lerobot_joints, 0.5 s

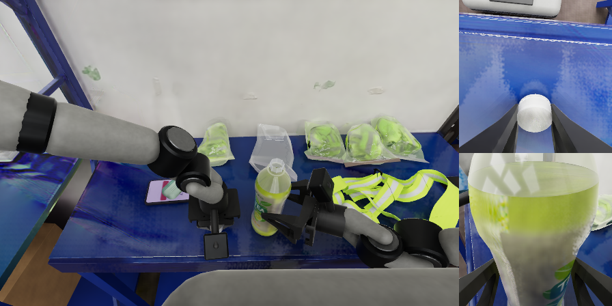R joints -29 76 -82 -130 25 -26 -1, 324 -16 99, 42 89 -17, 90 -43 1, 65. L joints -82 49 -105 -116 -35 -15 -52, 319 105 20, -1 2 -100, -9 100 2, 29. Torso joints 549. Base. Camera 66 62 505, 71 2 -71, 0 -100 -3
{"right_j1.pos": -29.5, "right_j2.pos": 76.4, "right_j3.pos": -81.9, "right_j4.pos": -129.8, "right_j5.pos": 24.9, "right_j6.pos": -25.8, "right_j7.pos": -0.5, "right_grip.pos": 72, "left_j1.pos": -82.3, "left_j2.pos": 49.2, "left_j3.pos": -105.0, "left_j4.pos": -115.9, "left_j5.pos": -34.8, "left_j6.pos": -15.5, "left_j7.pos": -51.7, "left_grip.pos": 32, "t1.pos": 548.6, "forward.pos": 0.0, "left.pos": 0.0, "turn_left.pos": 0.0}

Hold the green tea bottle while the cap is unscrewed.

{"right_j1.pos": -29.5, "right_j2.pos": 76.4, "right_j3.pos": -81.9, "right_j4.pos": -129.8, "right_j5.pos": 24.9, "right_j6.pos": -25.8, "right_j7.pos": -0.5, "right_grip.pos": 27, "left_j1.pos": -82.1, "left_j2.pos": 49.1, "left_j3.pos": -105.3, "left_j4.pos": -115.7, "left_j5.pos": -35.4, "left_j6.pos": -14.8, "left_j7.pos": -50.8, "left_grip.pos": 0, "t1.pos": 548.6, "forward.pos": 0.0, "left.pos": 0.0, "turn_left.pos": 0.0}
